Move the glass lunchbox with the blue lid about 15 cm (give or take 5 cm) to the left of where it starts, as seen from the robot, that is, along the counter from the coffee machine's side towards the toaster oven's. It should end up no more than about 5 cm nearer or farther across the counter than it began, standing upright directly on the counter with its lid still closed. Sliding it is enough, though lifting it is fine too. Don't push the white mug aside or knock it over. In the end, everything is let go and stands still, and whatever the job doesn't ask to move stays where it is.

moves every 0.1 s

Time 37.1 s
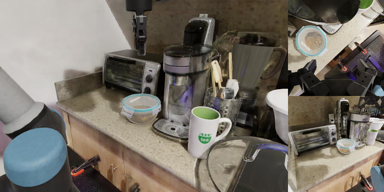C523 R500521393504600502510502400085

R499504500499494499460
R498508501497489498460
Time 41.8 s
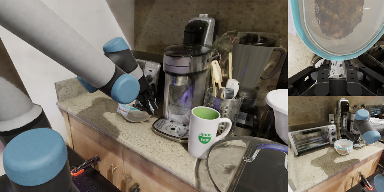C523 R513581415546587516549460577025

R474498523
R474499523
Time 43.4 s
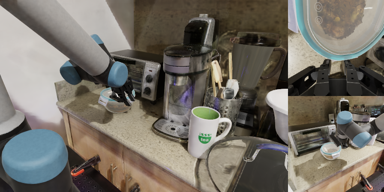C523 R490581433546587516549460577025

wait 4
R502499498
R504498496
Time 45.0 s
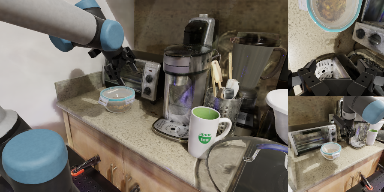C523 R491552426546587517549459577085

hold
hold
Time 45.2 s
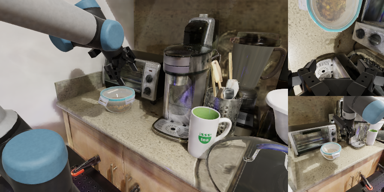C523 R491552426546587517549459577085

hold
hold
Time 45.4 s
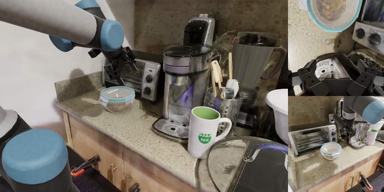C523 R491552426546587517549459577085

hold
hold
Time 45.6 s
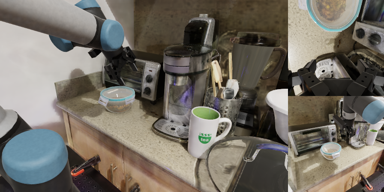C523 R491552426546587517549459577085

hold
hold
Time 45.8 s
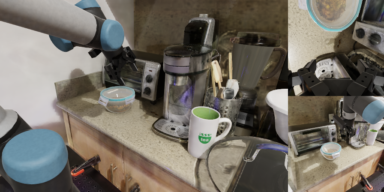C523 R491552426546587517549459577085

hold
hold
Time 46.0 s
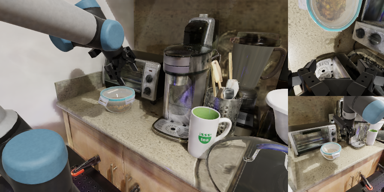C523 R491552426546587517549459577085

hold
hold
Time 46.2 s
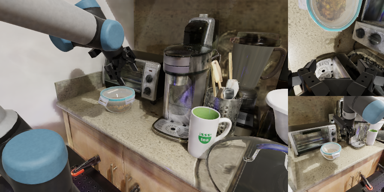C523 R491552426546587517549459577085

done
